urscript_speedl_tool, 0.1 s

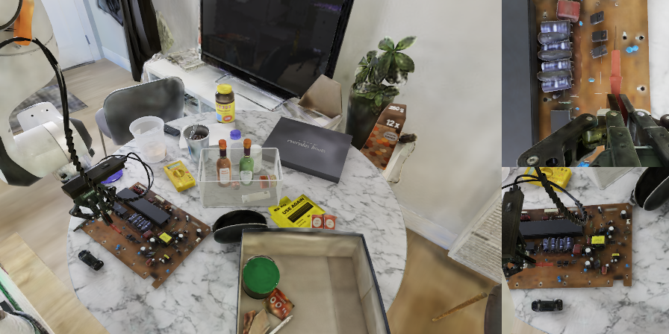R -390 695 516, 28 94 -21, -59 0 -80, 7. Camera 745, 2 68 73, 100 -3 0

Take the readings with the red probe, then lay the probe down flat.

speedl(in_tool([-0.033, 0.013, 0.020, 0.01, 0.05, 0.01]), a=5)
rq_move(255)
